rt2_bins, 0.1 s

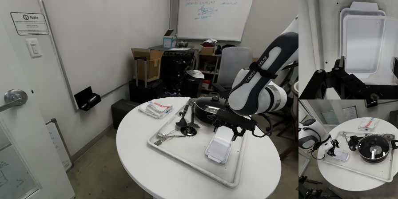R 531 -40 102, 8 1 -100, 99 14 8, 75. Camera 411 603 593, 62 -63 -46, -72 -70 -1

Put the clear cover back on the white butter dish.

0 128 128 128 128 128 128 153
